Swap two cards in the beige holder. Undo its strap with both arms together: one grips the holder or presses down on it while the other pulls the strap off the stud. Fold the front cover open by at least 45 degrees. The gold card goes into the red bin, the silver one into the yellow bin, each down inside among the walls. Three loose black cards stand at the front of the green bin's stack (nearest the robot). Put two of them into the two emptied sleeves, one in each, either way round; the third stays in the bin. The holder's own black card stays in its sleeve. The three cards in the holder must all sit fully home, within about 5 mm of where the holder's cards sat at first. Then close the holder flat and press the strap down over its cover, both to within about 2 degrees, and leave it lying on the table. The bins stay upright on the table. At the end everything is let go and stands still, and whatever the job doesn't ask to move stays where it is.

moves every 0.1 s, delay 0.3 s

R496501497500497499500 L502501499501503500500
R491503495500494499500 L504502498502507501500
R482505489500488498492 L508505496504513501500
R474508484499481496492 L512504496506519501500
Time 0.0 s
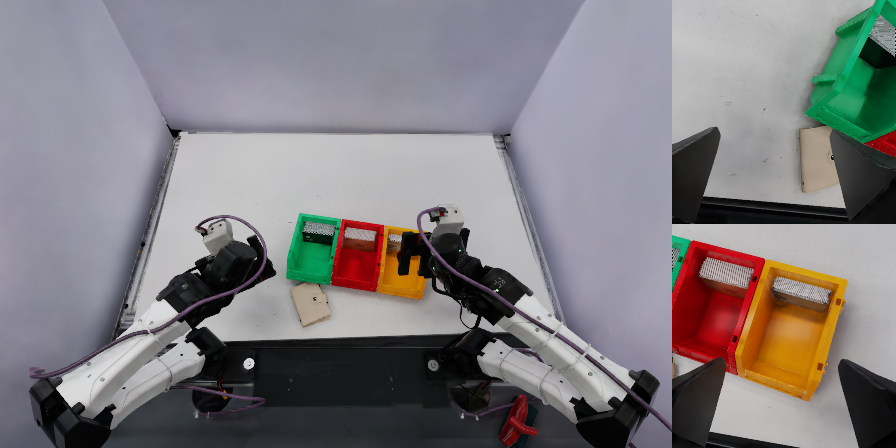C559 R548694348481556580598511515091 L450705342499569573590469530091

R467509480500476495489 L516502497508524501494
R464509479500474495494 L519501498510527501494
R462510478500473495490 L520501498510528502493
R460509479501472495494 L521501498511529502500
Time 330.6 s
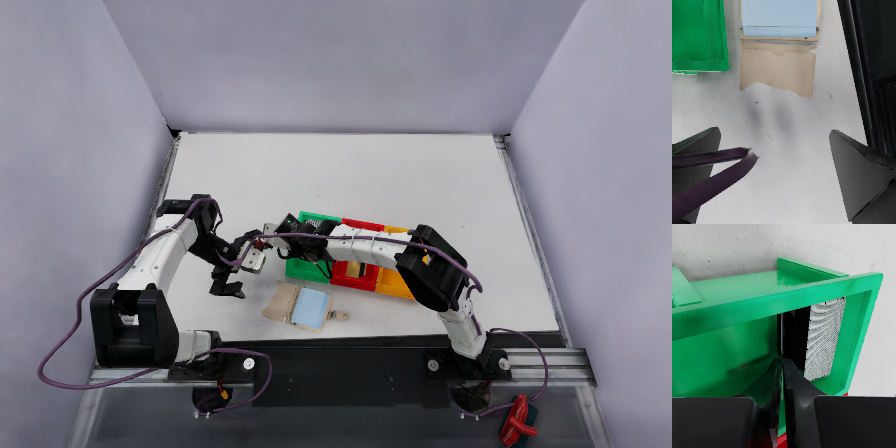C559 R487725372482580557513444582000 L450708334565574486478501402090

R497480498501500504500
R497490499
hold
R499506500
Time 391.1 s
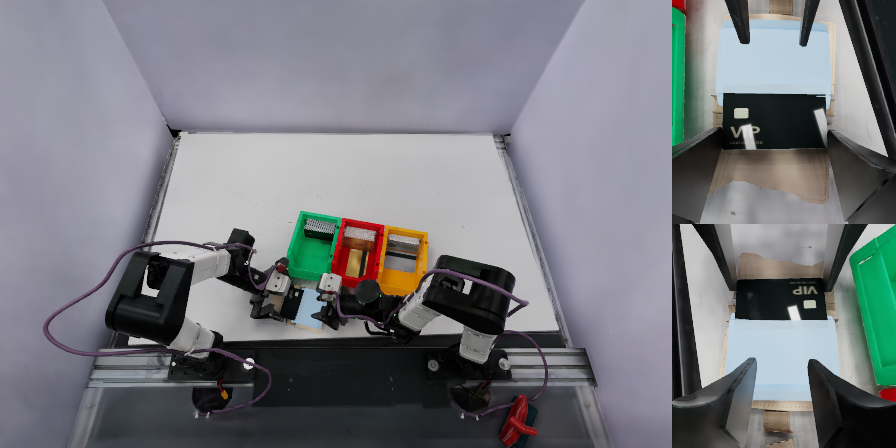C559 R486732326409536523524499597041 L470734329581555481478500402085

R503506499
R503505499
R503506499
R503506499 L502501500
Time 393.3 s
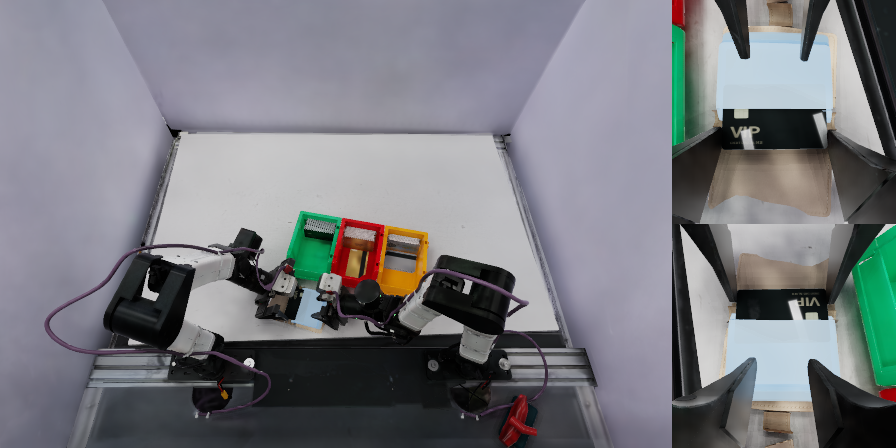C559 R486732326409535523524499597041 L473734329580556481477499403085

R503506499 L502501499
R503506499 L505501498
R503506499 L507501498
R503506499 L508500499
R503506499 L508500500
R503506499 L507500500
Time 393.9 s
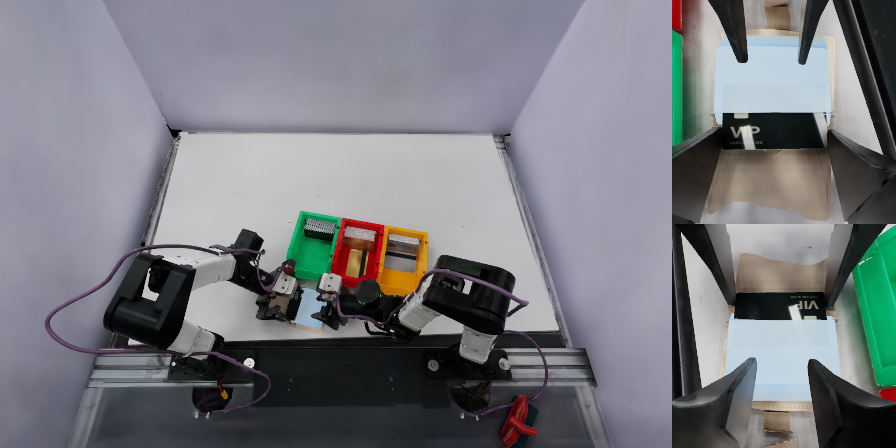C559 R486732326409535523524499597041 L475734328581556480476500403085

R503506499 L504500500
R503506499 L502499501
R503506499
R503506499
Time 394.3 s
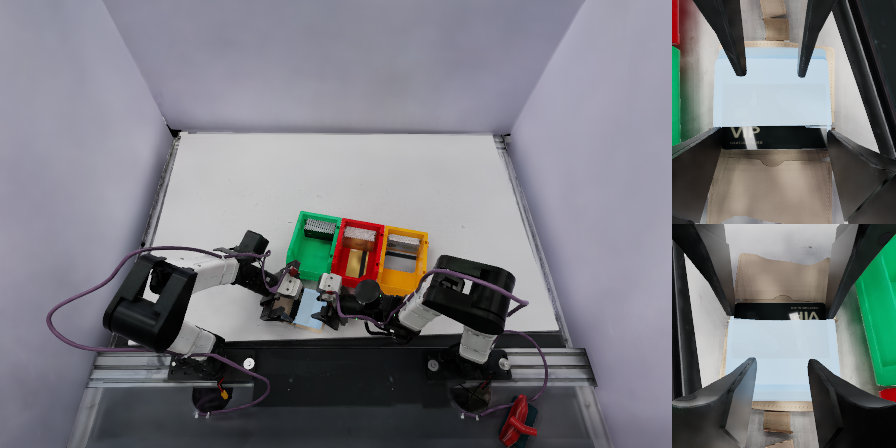C559 R486732326409535522524499597041 L477734327581556480476500403085

R503506499
R503506499
R503506499
R503506499
R503506499
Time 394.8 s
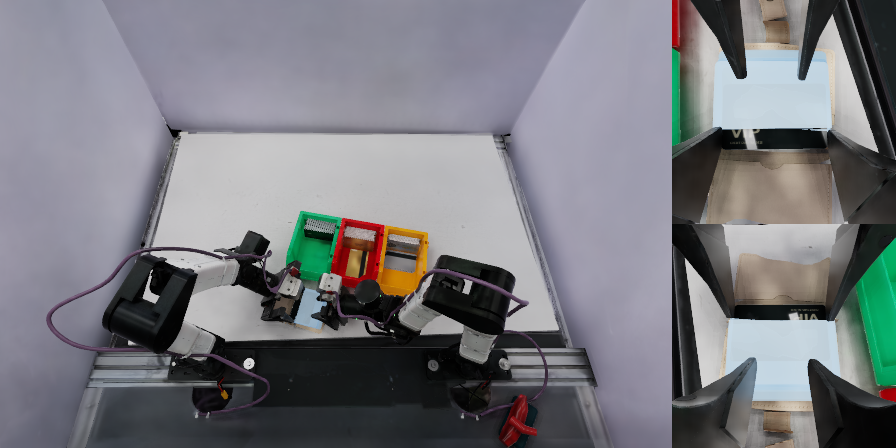C559 R486732326409535522524499597041 L477734327581556480476500403085

R503505499
R503506499 L500500501500499500514
R503506499 L500500501500499500505
R503506499
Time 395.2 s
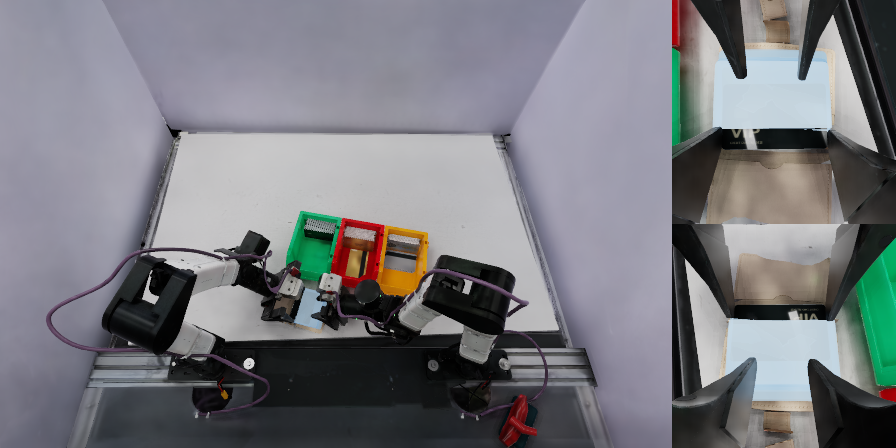C559 R486732326409535522524499597041 L477734327580556480476499403085

R503506499
R503506499
R503506499
R503506499
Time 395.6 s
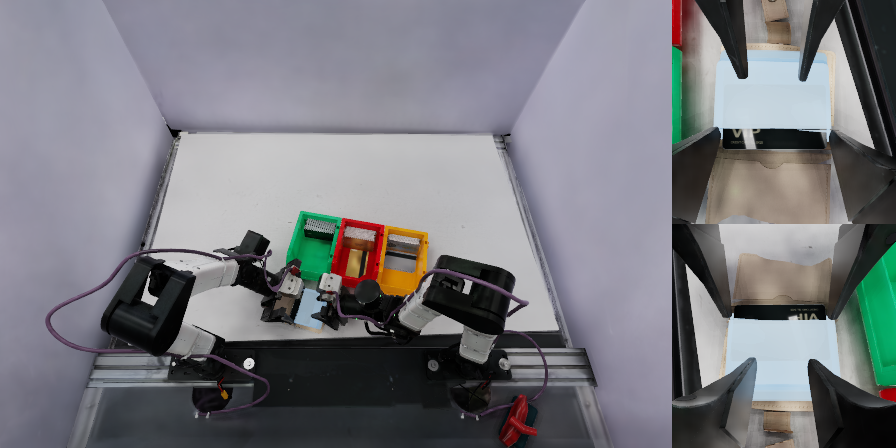C559 R486732326409535522524499597041 L477734327581556481478498403090

R503506499
R503506499 L497501500
R503506499 L494500501
R503506499 L492499501500501498500
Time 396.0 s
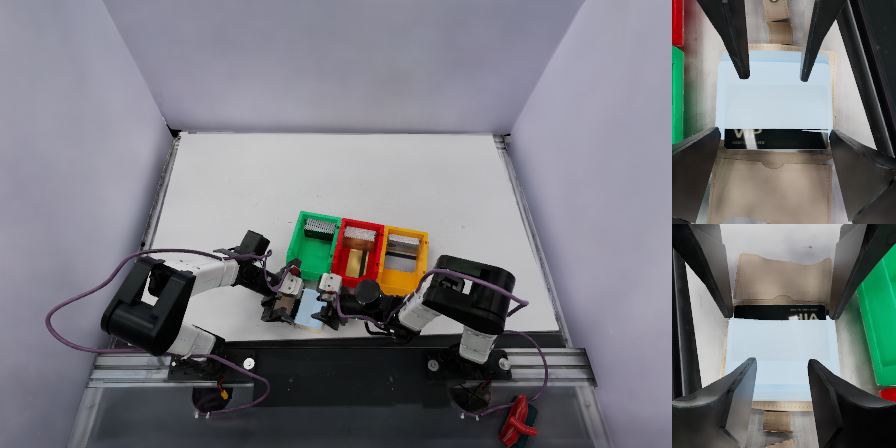C559 R486732326409535522524499597041 L477734328581556481478499403090

R503506499 L490499501499501497500
R503506499 L489498501497501494500
R503506499 L490497499496501491500
R503505499 L494495499497502491500
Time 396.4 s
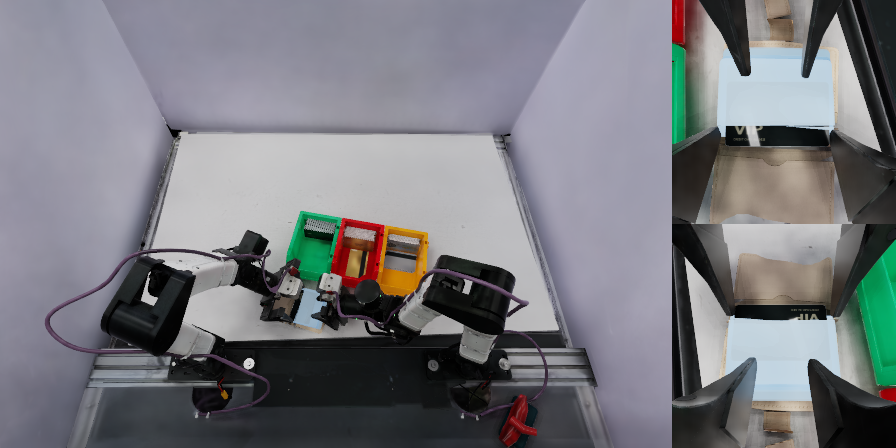C559 R486732326409535522524499597041 L475734329581556482478501403090

R503505499 L497492501498502491495
R503506499 L498492501498502492495
R503506499 L499492502498501493492
R503506499 L501493501498501494492
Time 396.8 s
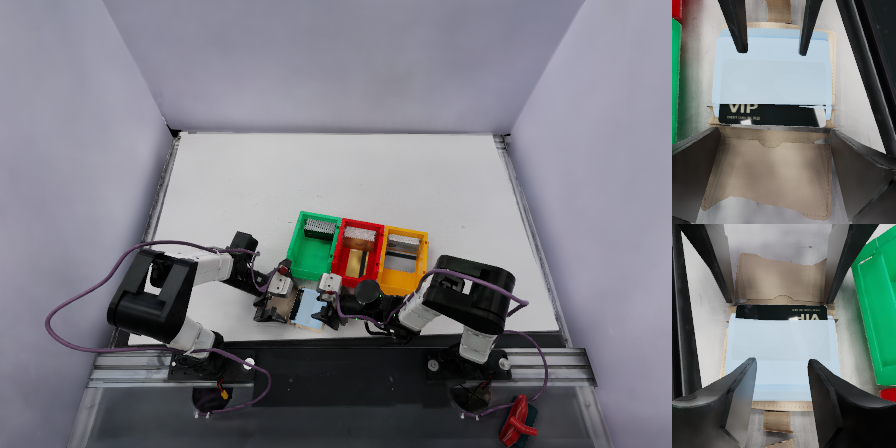C559 R486732326409535522524499597041 L472736328583552481478500403089

R503505499 L504492500499501495492
R503505499 L505493501498501496492
R503506499 L506493501498500497492
R503505499 L507494501498500497492
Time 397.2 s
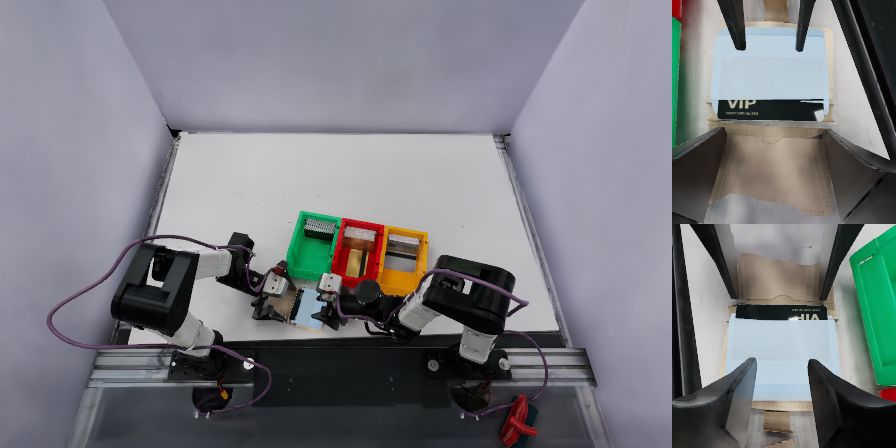C559 R486732326409535522524499597041 L471736328585549480477501403078

R503506499 L506494501498500497492
R503506499 L505494502499500497492
R503505499 L504494501498500497493
R503505499 L504494501498500497500
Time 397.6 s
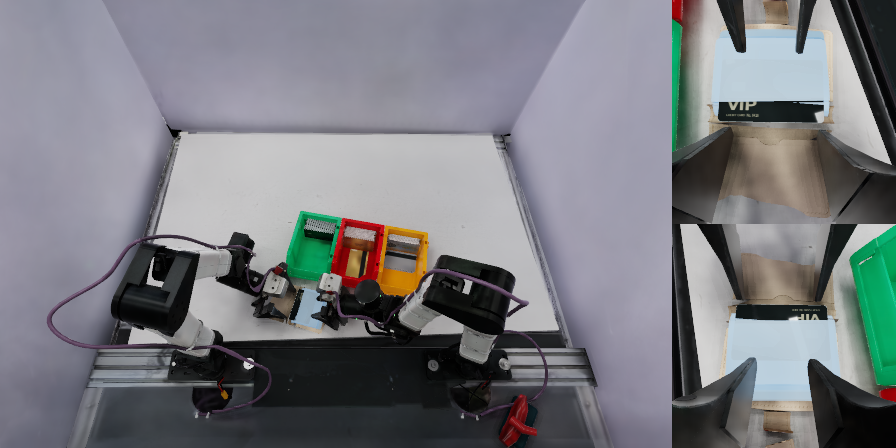C559 R486732326409535522524499597041 L472735328585549480477501403068

R503506499 L504494501498500497500
R503506499 L504495501498500497500
R503506499 L503496501
R503505499 L502497500
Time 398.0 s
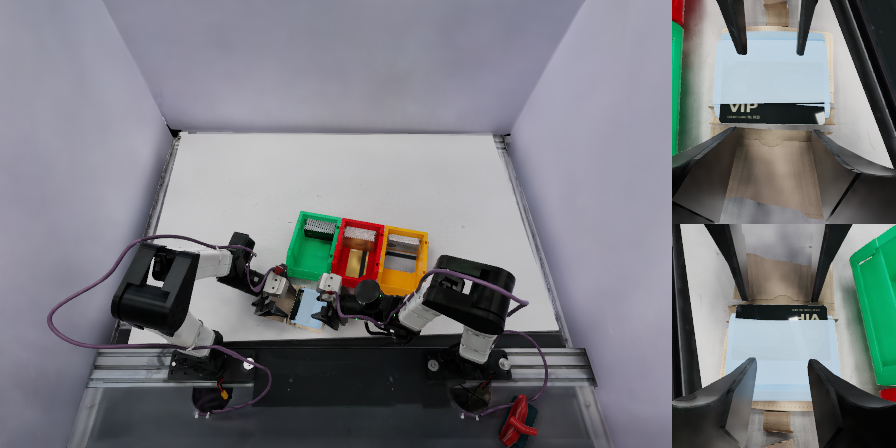C559 R486732326409535522524499597041 L472735328586548480477501403060

R503505499
R503506499 L500500498
R503506499 L499501498
R503506499
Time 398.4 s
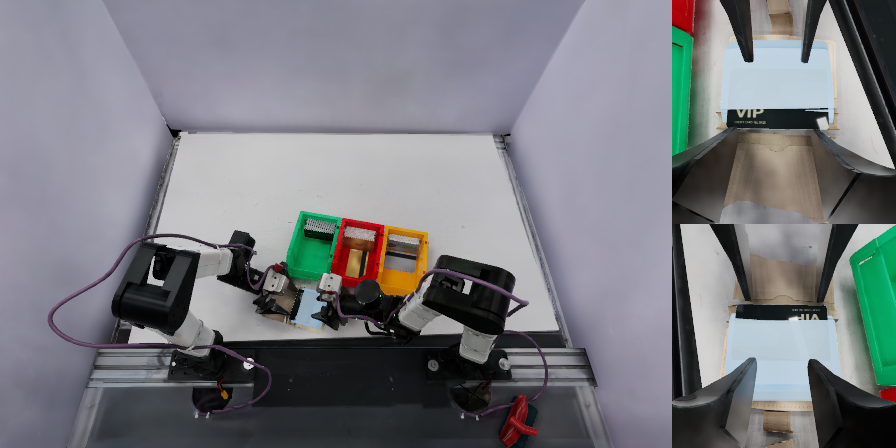C559 R486732326409535522524499597041 L473734329587545480477502403060

R503506499
R503505499
R503506499
R503505499
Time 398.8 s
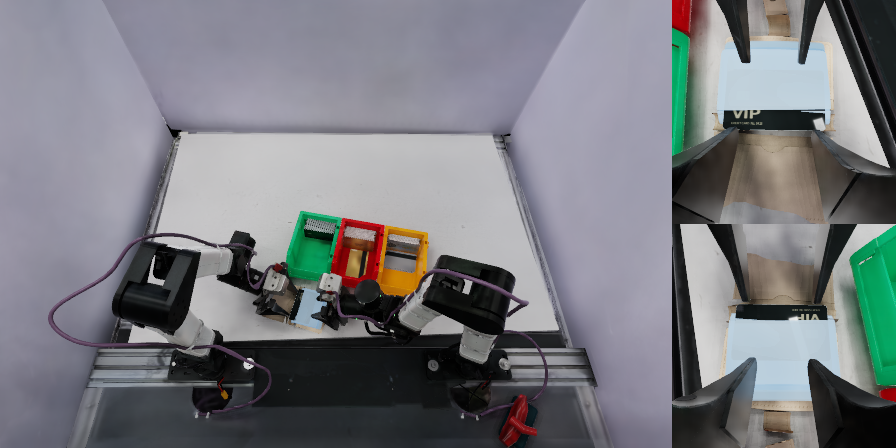C559 R486732326409535522524499597041 L473734328587545479477500403060

R503505499 L501501500
R503505499 L502501500
R503506499 L504501500
R503506499 L506502500
R503506499 L506502500
R503505499 L507501500
R503505499 L507501499503500500500
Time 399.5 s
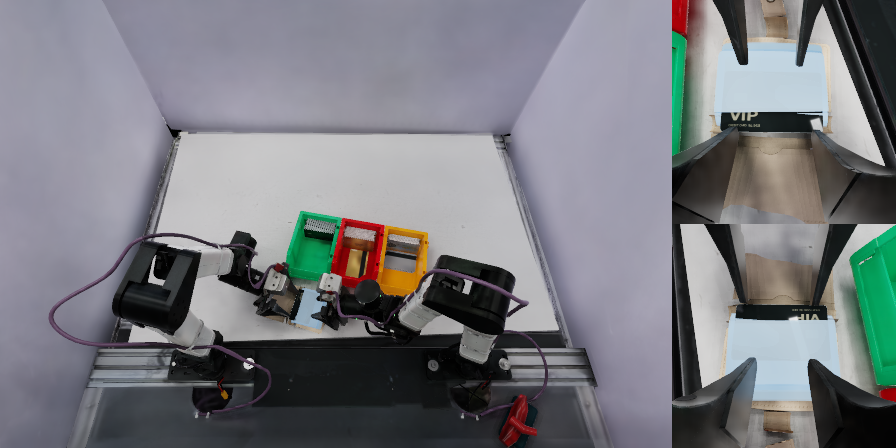C559 R486732326409535522524499597041 L474734328586545478476498403060

R503505499 L507502498503500500500
R503506499 L505502498504500500500
R503506499 L504502499504500500500
R503506499 L502502499504500500500
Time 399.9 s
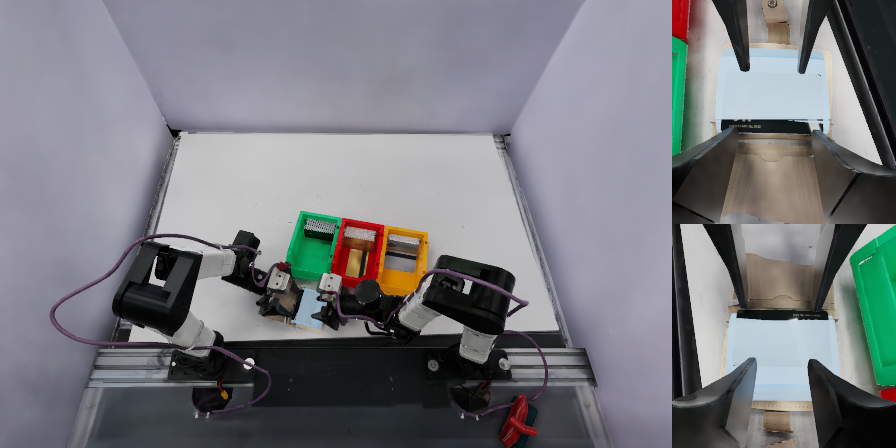C559 R486732326409535522524499597041 L475734328586545478477497403060

R503505499 L501502499503500500500
R503506499 L500502499503500500500
R503506499 L500503499503500500500
R503506499 L500502499503500500500
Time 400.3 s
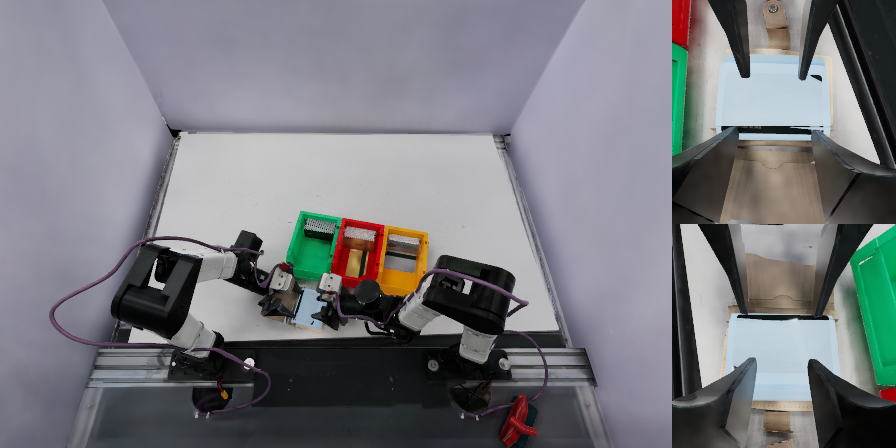C559 R486732326409535522524499597041 L476734328586545478477497403060

R503506499
R503505499
R503505499
R503505499 L499502500
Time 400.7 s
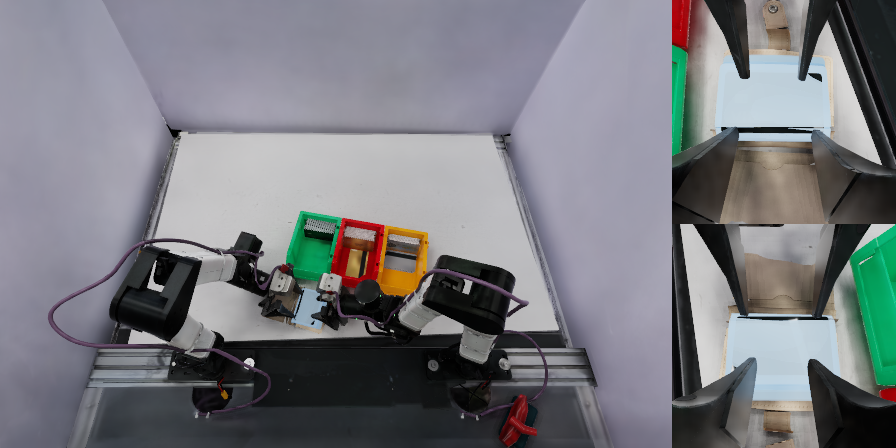C559 R486732326409535522524499597041 L477734327587545479477499403060

R503505499 L499502500
R503506499 L498501500
R503506499 L499501500
R503505499
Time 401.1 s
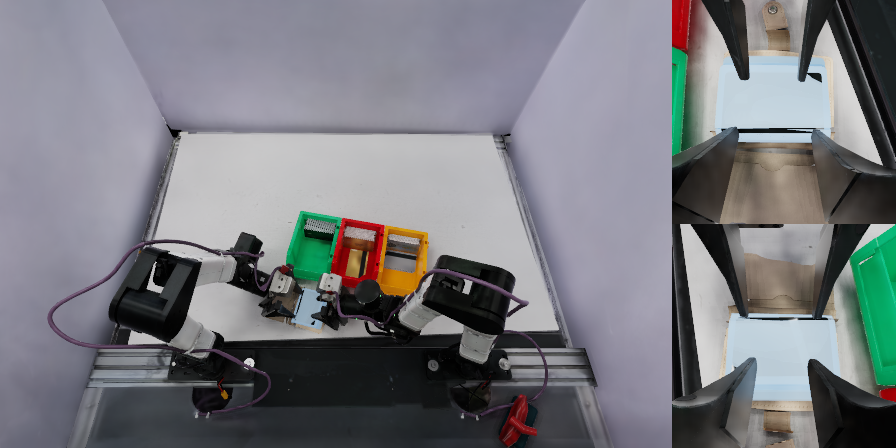C559 R486732326409535522524499597041 L477734327587545479477500403060

R503505499
R503506499
R503506499
R503505499 L500500500
R502499499
R502493499
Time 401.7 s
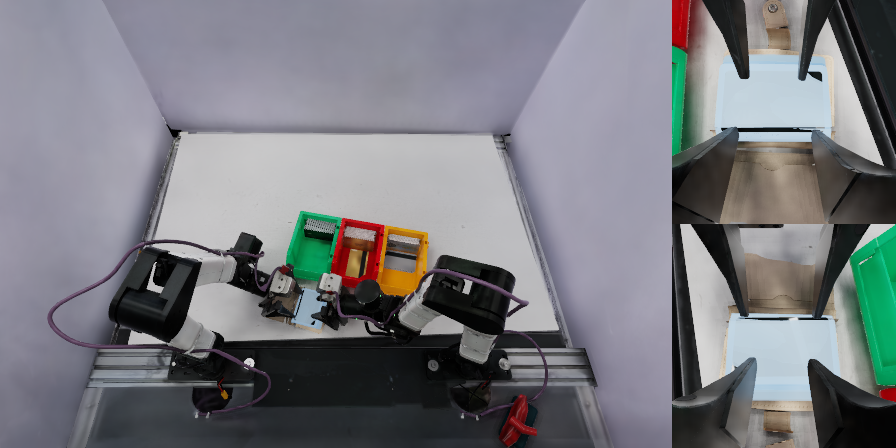C559 R486732326409535522524499597041 L477734328587546480477500403060

R504488499
R505482499
R511484498500500500495
R514486498501500502495
R511486500502500504492
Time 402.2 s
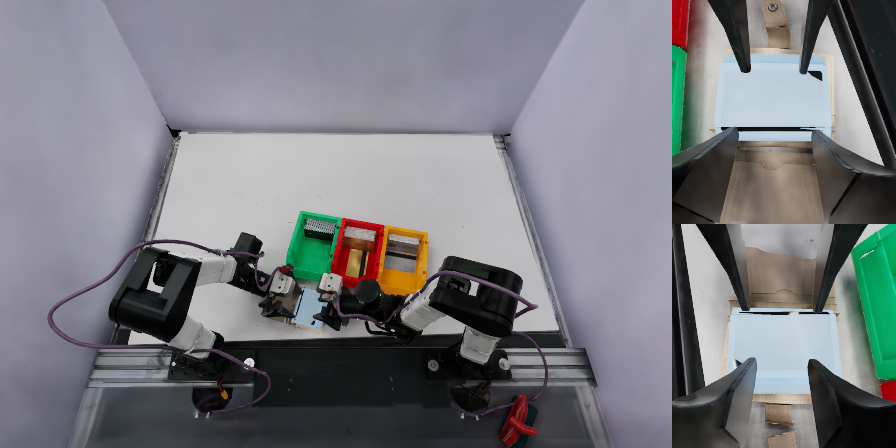C559 R488732325411540522523500597041 L477734327587546480477500403060

R506481502503500507492
R499473505505500511492
R499473505505500511492
R497473505505499511492
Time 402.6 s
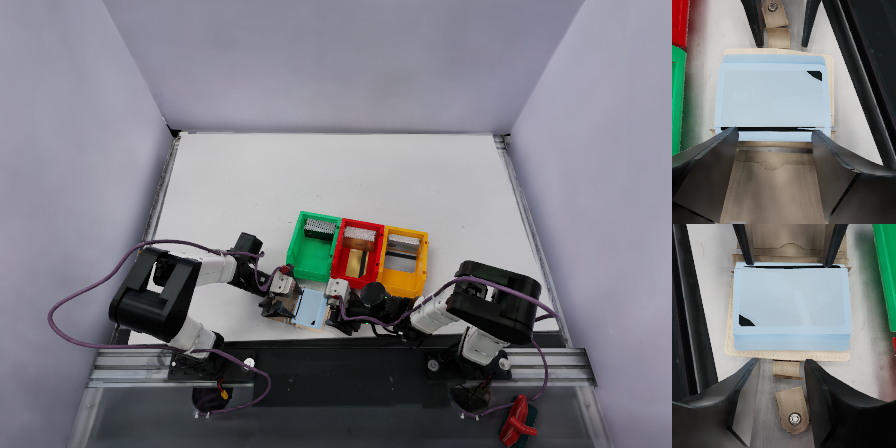C559 R496736322415548520523501597032 L477734327586546480477500403060

R495473506504499511492
R493476506504499511492 L501501500
R492478505505499511492
R491480505505499511492 L500502500
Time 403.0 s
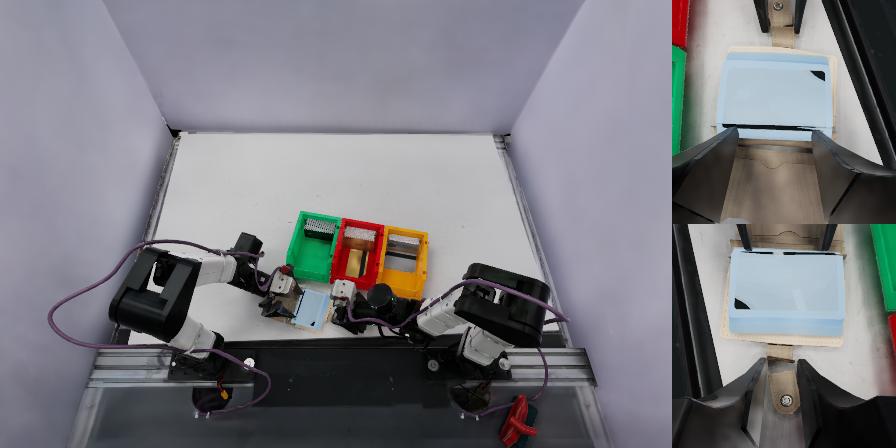C559 R499736322415548521524501597022 L477734327586546480477500403060

R490480506505499511495 L500502501
R489479506504499510506 L500503501
R489479506504499509500 L500503501
R489480506504499509500 L500503501
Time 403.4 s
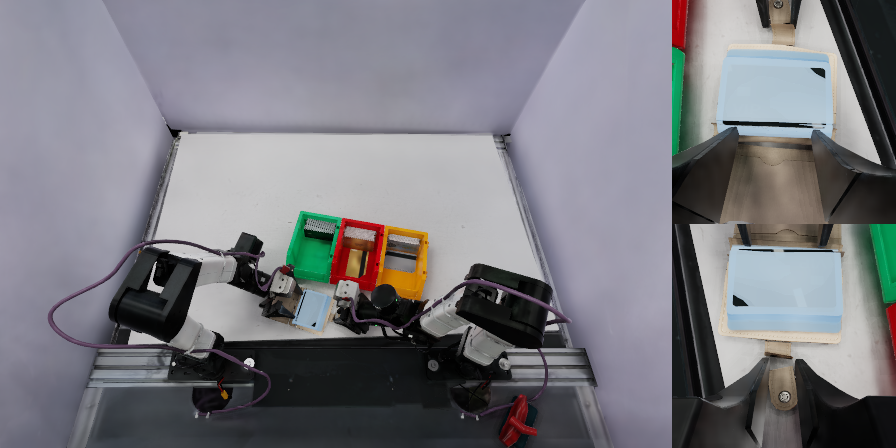C559 R500736322414546521524501597020 L477734327586546479477499403060

R489480506504499509500 L500503500
R489480506504499509500 L499503500
R489480506504499509500 L499503499
R489480506504499508500 L499503498
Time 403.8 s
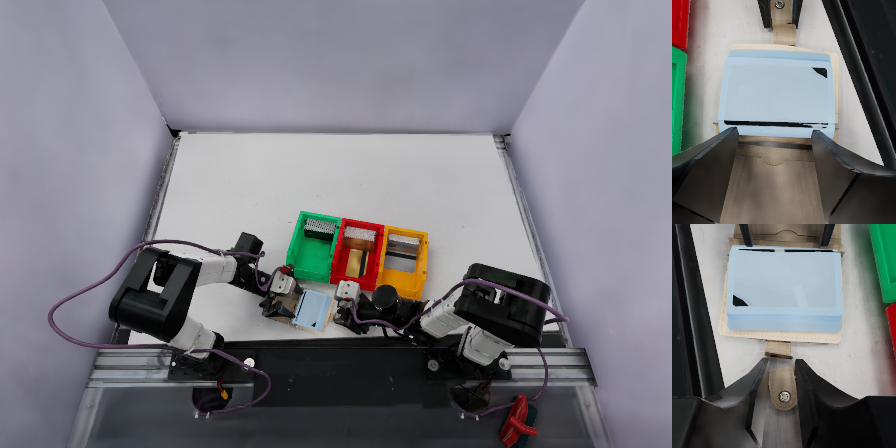C559 R500736322414546521524501597020 L477734328587546480477500403060

R489480506504499508500 L499502499
R489481506504500508500
R489481505504500508500
R490482505504500507500
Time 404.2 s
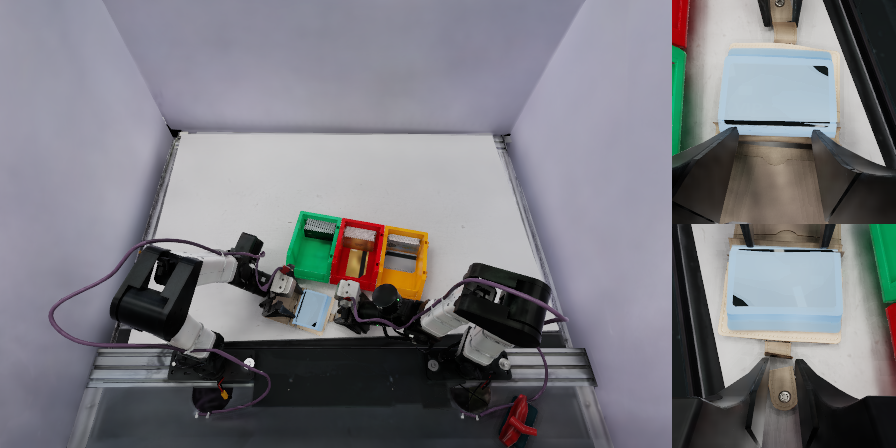C559 R500736322413546520523501597020 L477735327586546479477500403060

R490483505504500507500
R491485504503500506500
R492486504503500505500
R493487503503500505500
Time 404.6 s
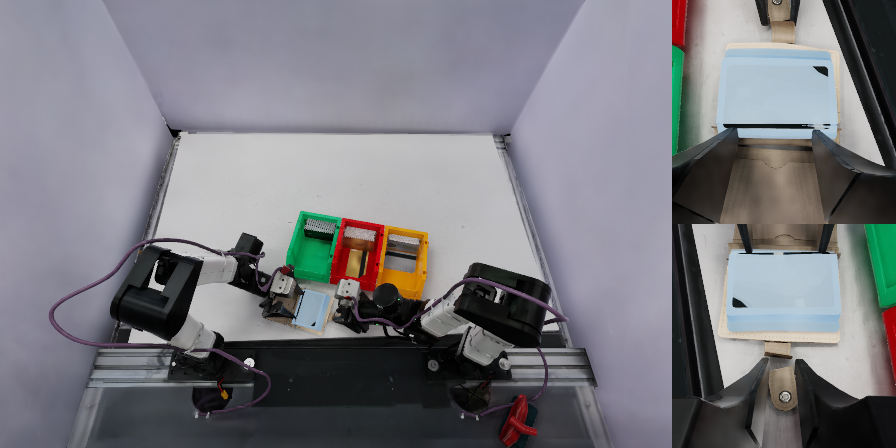C559 R500735322413544521523501597020 L477735327586546479477499403060

R494489503502500504500
R494491503502500504500
R495493503501501503500 L501499499
R495494503 L501498499
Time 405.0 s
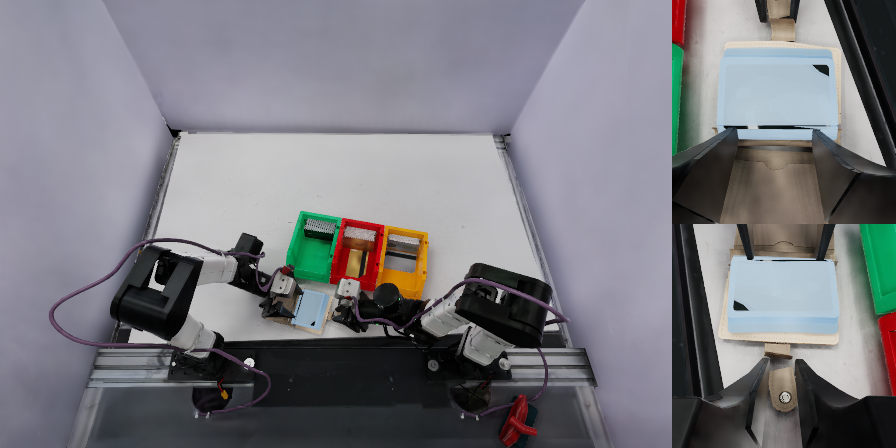C559 R499733322412542521523500597020 L477735327586547480477500403060

R496495502 L502498499
R497495503 L502498499
R497495503 L502498499
R498497502 L501498499
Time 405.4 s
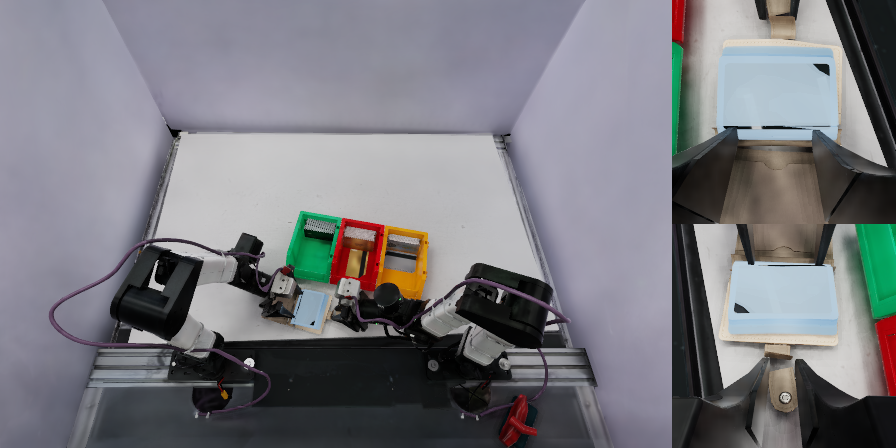C559 R499732322411541521523500597020 L476735328586547480477500403060

R499498501 L501498499
R500499500501501502514 L501498499
R501500500501501502506 L501498499
R502503500500501500514 L501498499
R510518496496501493505 L501498499
R514528494494501489506 L501498499
R515531493494501488500 L501498499
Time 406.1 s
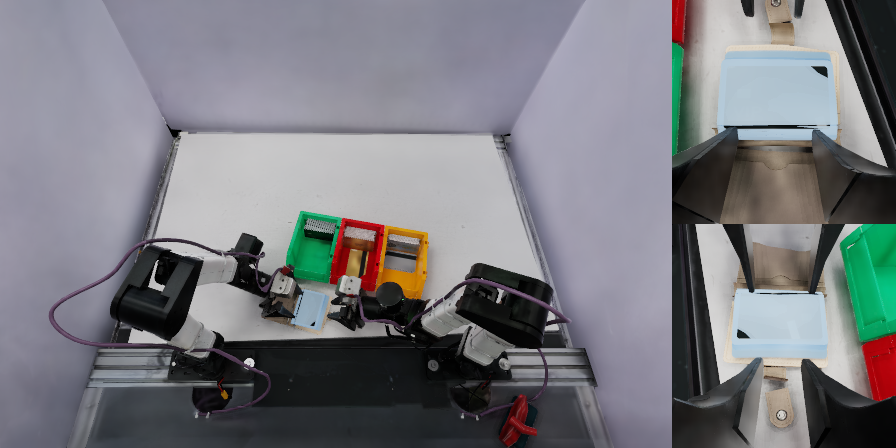C559 R495725324407529523523497597029 L476735328586547480477500403060

R515532493494501487500 L501498499
R515532493493501487500 L501498499
R515526493493500487500 L501497500
R514519492494500488500 L500495500
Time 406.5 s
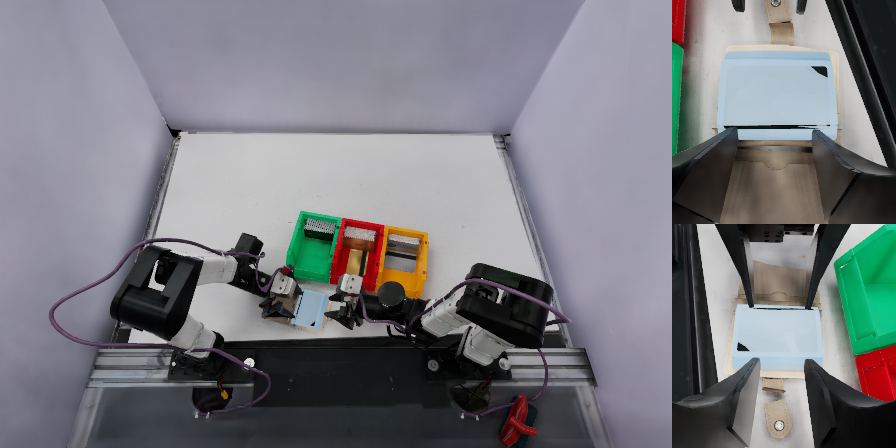C559 R495724325407528523523496597035 L477735328586547480477500403060

R512511493495500490500 L500494500
R509502495496500493500 L500494500
R507502496496500493500 L501493501
R506507496496500493500 L501493502
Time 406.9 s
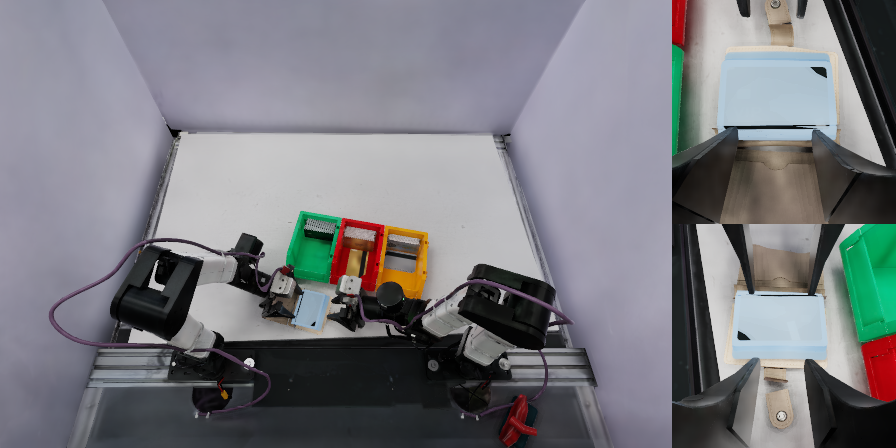C559 R496726324408533523523498597035 L477735327586546479477499403060

R503510499496500493495 L501493502
R501513500497500494495 L502492503
R499513501497500494500 L502492503
R500513501497501495500 L504493503
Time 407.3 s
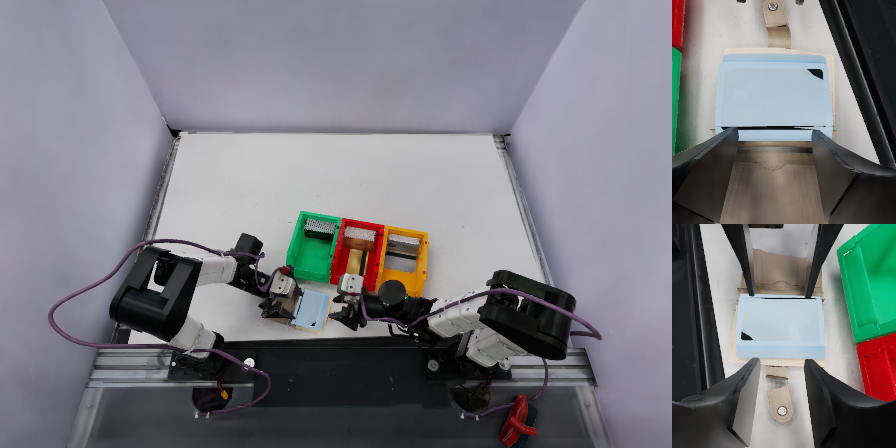C559 R497724323409534522523498597034 L477734327587545479477499403060

R501511501498501495500 L505494502
R502508500498501496500 L505495502
R501507500498500496500 L503496503
R501507500498500496500 L502497504
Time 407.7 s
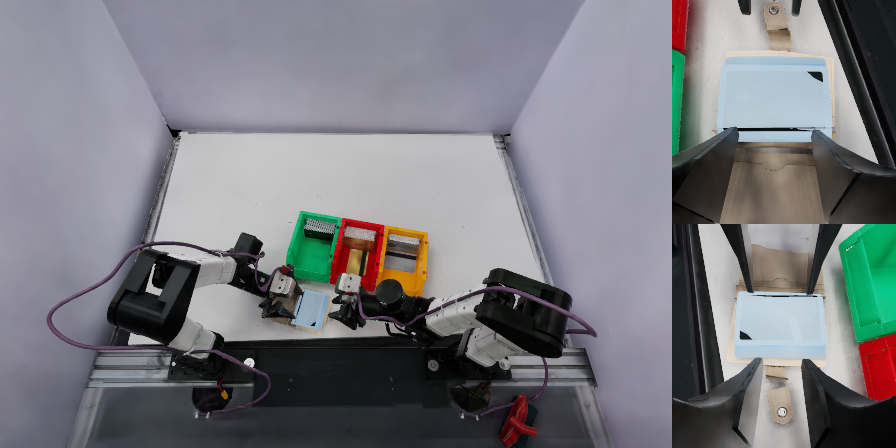C559 R497725324409536522523498597030 L477733326587545479477499403060

R501507500498500496500 L502497505
R502508499498500496500 L502497505
R504509499498500496500 L501497505503500500500
R503507499498500497500 L501498504
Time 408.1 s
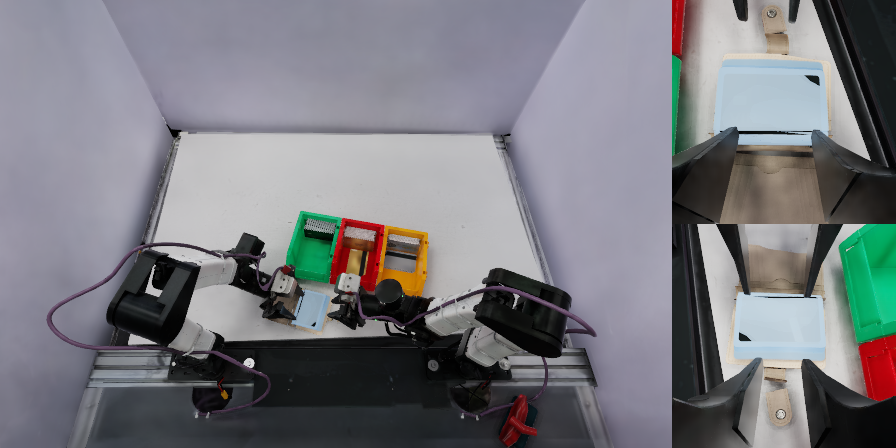C559 R496725324409536522523498597030 L478733326586545478477497403060

R502504499 L500499503
L500500503
L500500502
L499501502
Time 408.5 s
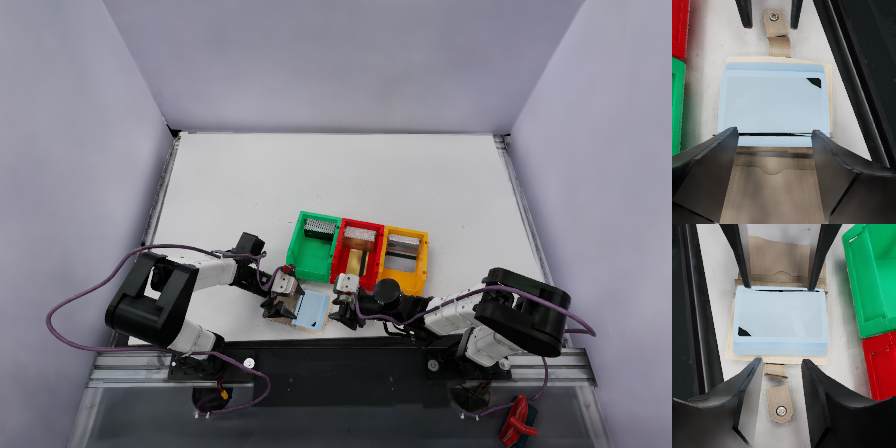C559 R497727323411539521523499597030 L478732326587545479477499403060

L499501502
L499501502
L499501502
L499501502
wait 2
R499499501501500501495 L501501501
R499499501501500501495 L502502500
R499499501501500501492 L502503500
R499498500501500501492 L502504500
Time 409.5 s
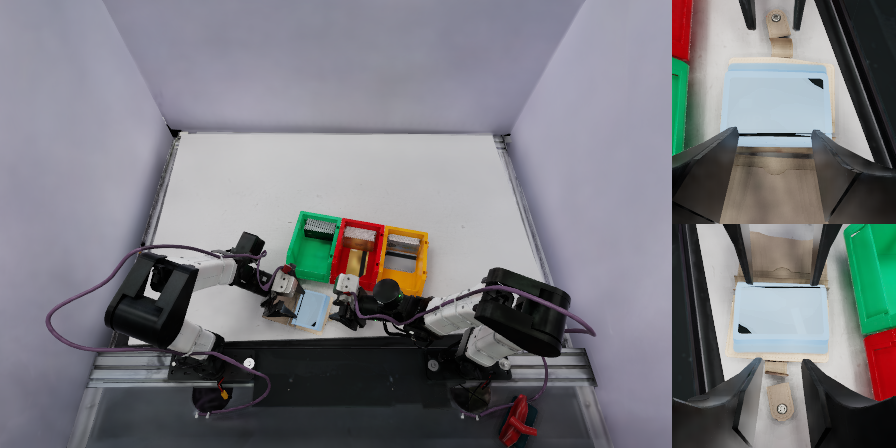C559 R497727323411540521523499597030 L478732327587545479477500403060

R499498500501500501492 L502505499
R500498500500500501492 L501506498
R500499500500500501492 L500507497
R500500500500500500493 L499508496
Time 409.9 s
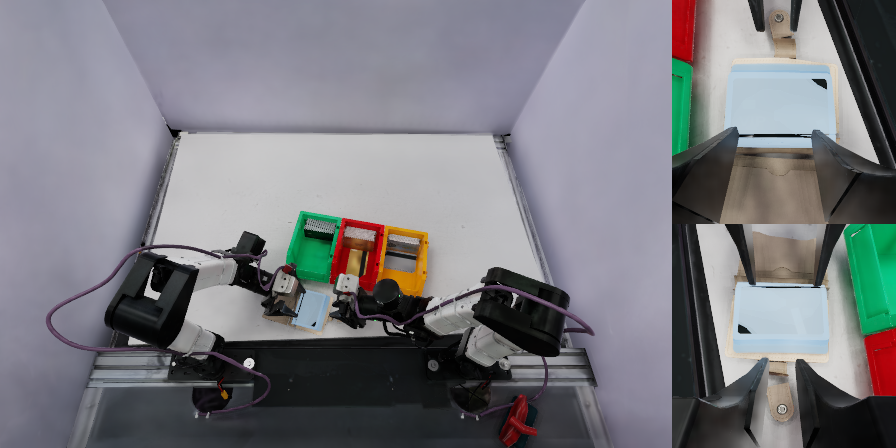C559 R497727323411540521523499597019 L479732328587545480477501403060

R501500499500500500494 L499507495
R501501500500500499495 L499506495
R501501500500500499495 L499506495
L499506495
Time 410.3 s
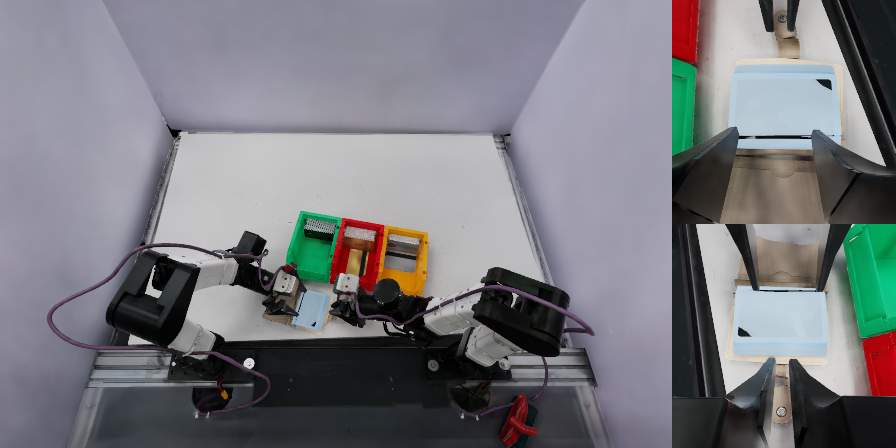C559 R497727323410538522523499597009 L479733328587545480477502403060

L499506494497500501500
L498506494
L498505494
L498505494
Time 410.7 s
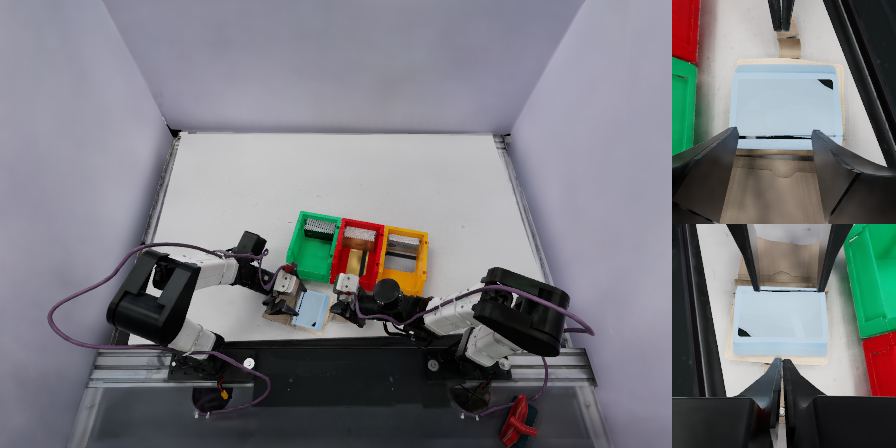C559 R497727323410538522523499597000 L479733329587545480477502403060

L498505494
L498505494
L498504494
L498504495
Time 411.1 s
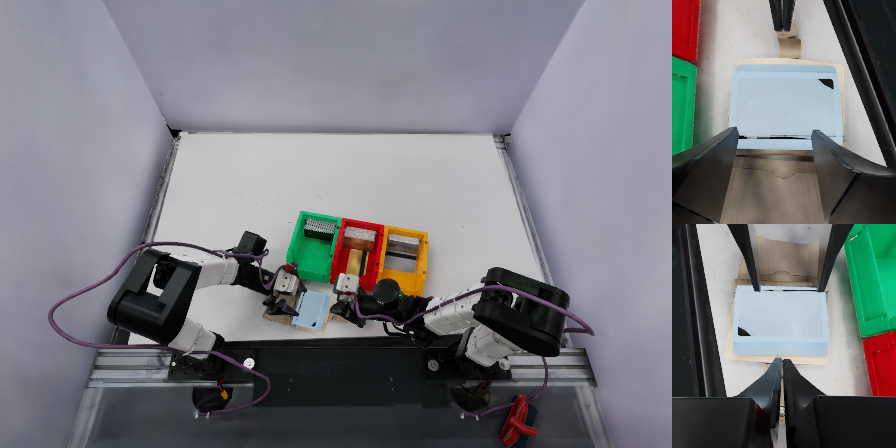C559 R497727323410539522523499597000 L479733329587545480477501403060

L498504495
R499498500 L498504495
R499498500 L498504495
L498504495
